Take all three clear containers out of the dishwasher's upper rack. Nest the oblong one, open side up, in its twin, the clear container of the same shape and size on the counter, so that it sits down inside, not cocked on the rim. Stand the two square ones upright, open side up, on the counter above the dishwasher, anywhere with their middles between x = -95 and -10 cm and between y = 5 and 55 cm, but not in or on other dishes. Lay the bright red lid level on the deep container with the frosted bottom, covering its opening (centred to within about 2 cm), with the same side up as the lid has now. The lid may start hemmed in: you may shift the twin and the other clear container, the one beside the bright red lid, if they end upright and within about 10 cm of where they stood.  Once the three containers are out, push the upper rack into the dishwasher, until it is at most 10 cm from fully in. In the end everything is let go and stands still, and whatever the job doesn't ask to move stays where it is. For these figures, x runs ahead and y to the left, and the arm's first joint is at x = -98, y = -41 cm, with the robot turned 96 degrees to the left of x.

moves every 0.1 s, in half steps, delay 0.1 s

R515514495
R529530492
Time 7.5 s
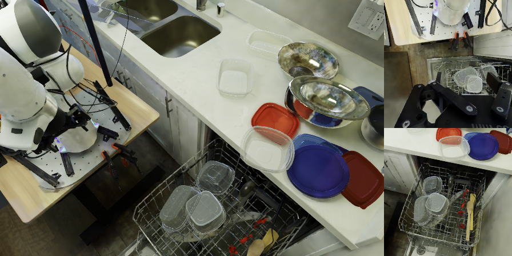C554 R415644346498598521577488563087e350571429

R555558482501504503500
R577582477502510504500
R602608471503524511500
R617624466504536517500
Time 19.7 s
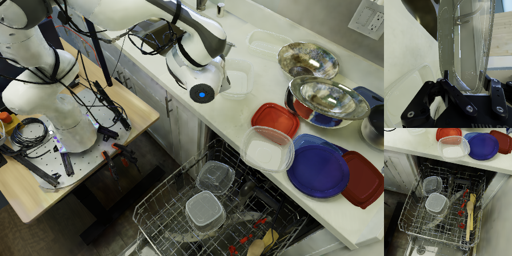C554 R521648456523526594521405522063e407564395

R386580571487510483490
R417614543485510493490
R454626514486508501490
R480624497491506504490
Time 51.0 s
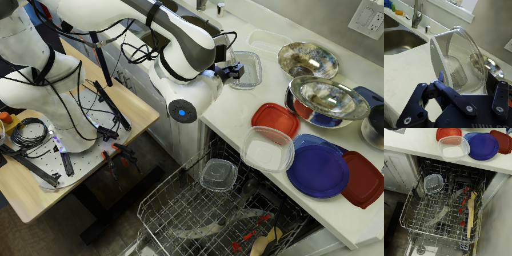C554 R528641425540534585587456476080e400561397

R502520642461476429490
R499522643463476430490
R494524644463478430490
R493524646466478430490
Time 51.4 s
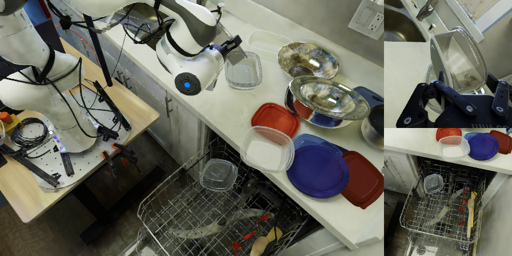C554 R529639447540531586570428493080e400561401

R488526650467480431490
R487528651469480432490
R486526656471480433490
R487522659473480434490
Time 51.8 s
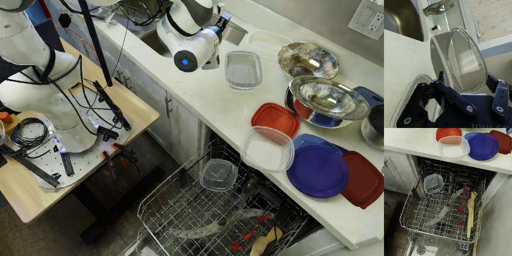C554 R526640476539527588535407513080e401562404

R490518665474482435490
R493518669478482437490
R495534661480484441490e611546476
R499554652483486447490e626560486
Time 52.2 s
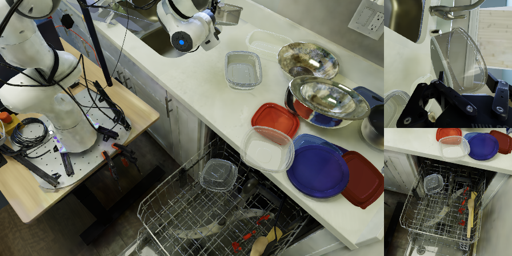C554 R522640500538524589505403524080e408564402

R509592608485490456490
R516622573484492462490
R524630534486494470490
R527626514487498476490
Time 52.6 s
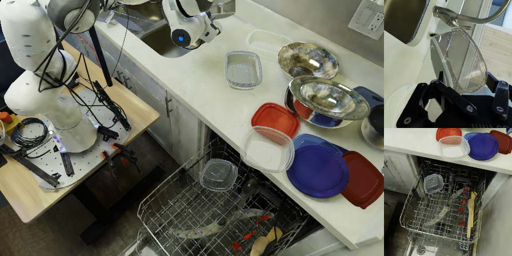C554 R520652520536520591480406528080e425573401

R521602504490500482490
R512580503491500488490
R505560503492498490490
R501552503493498493490
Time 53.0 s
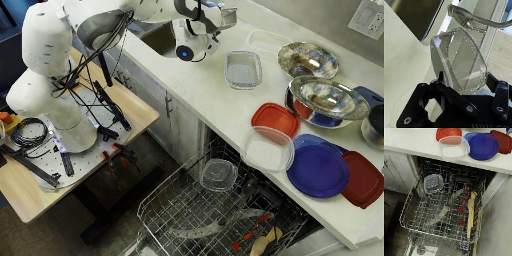C554 R523666520537519591475408529080e435581400

R497546501493500493490
R496544500493500496490
R496534500493500496490
R496522500493500496490
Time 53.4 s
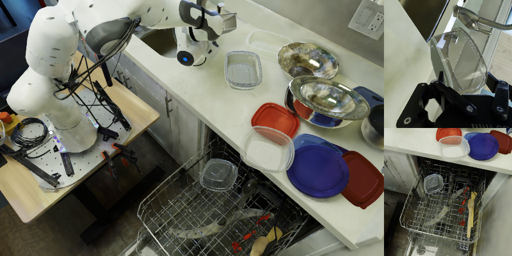C554 R524671520537519591474408530080e439584400

R497514498493500496490
R495510497493498496490
R493510496493498496490
R492510498493498496490
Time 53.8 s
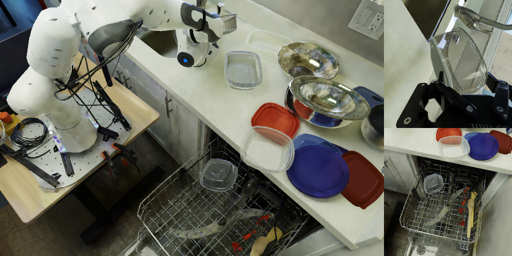C554 R524671521537519591474408530080e439585401

R492510498495498497490e492492509
R492510498
R492506498
R495498497
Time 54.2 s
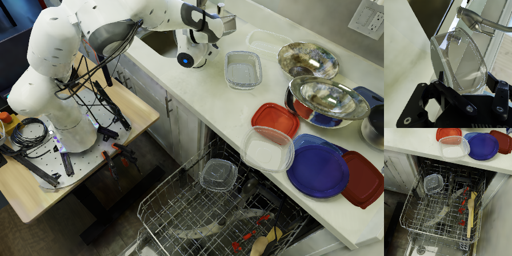C554 R524673521537520591473409531080e440585401

R496494495
R498494496
R496494495
R495498497
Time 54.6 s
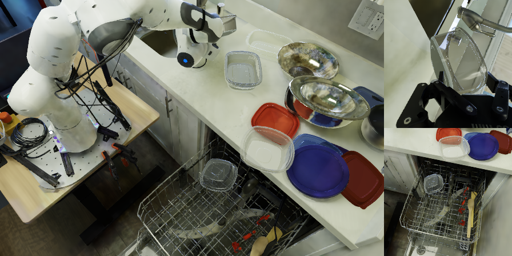C554 R524673520537520591472409532080e439584401

R494500499
R494502499
R496500500
hold
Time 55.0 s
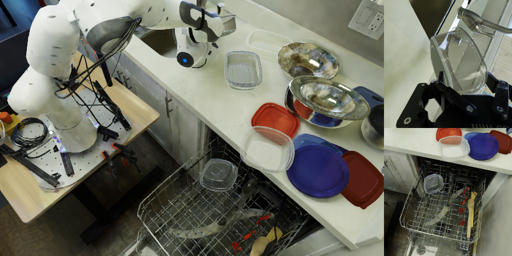C554 R523673520537521591472410532080e439584402

hold
hold
hold
hold
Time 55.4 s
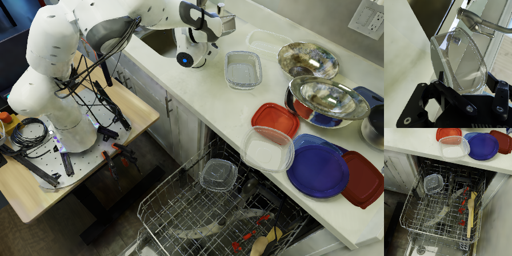C554 R523673520537520591472409532080e438583402

hold
hold
R500500500500500500514
R500500500500500500507
R500500500500500500507
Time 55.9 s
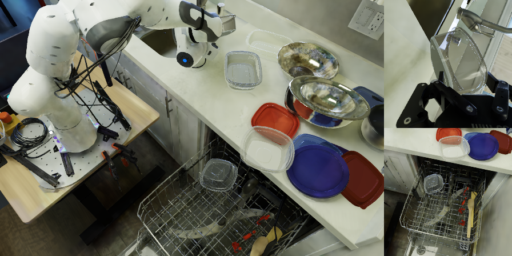C554 R523673520537520591472409532082e438583402

R502502501
R506506499496502507500
R511512497494504513500
R515518495489506519500
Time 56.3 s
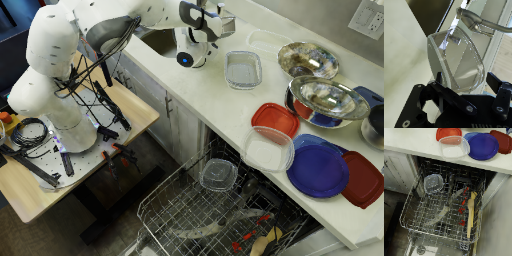C554 R523673520537521591474409532087e438583402

R519524495486508522500
R521526496486506522500
R523528497486506522500
R524532496486506522500
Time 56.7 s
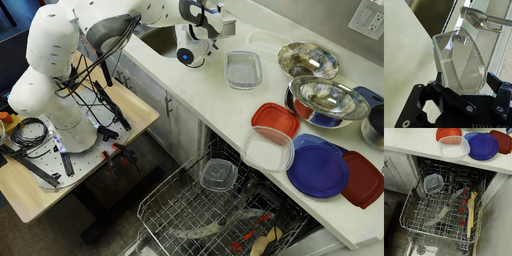C554 R524675518538528588485408536087e438583403

R525534497485506524500
R526538500485506524500
R528542503486506522500
R529544506488508523500
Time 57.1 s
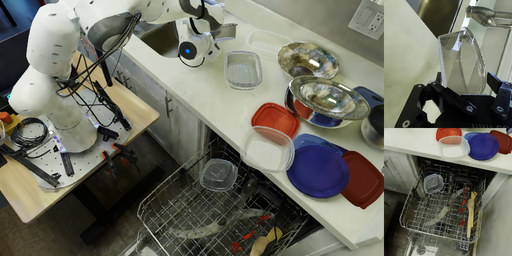C554 R526678516536539584499410543087e439584404

R529548506488508523500
R529550506488508523500
R531550507490508524500
R528546501489508522500
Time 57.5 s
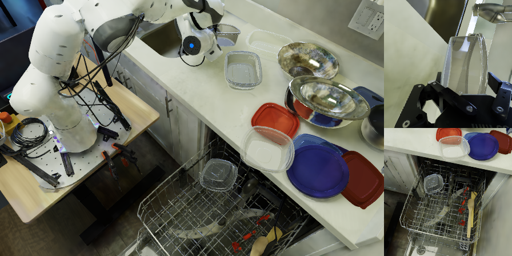C554 R527683516534547581509412547087e440585406

R525542494491508518500
R515534476493508512500
R506526459495506509500
R496518446495504504500
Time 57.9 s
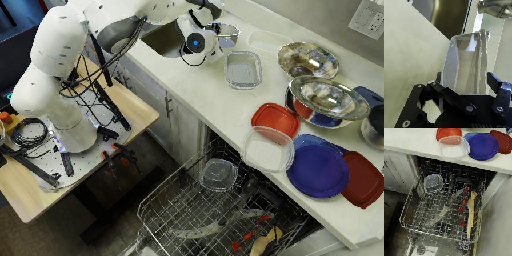C554 R529686515532553579519415549087e441587406

R485508432
R481478432
R477450439497496498500
R487426445489490495460e425430492
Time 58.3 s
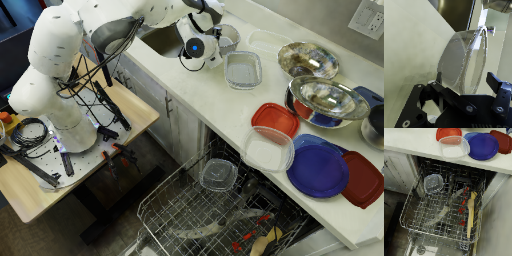C554 R529686505533554577521416550087e437583403

R495412450481484493460e417428505
R508414444470478488460
R516420435462474486460
R522442415450470481460
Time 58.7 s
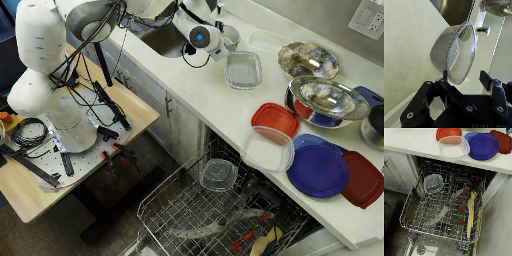C554 R531672497529561574511421560057e428575403

R522460399444466480464
R521484386437462480473
R520500379433458480482
R522508380429456478491
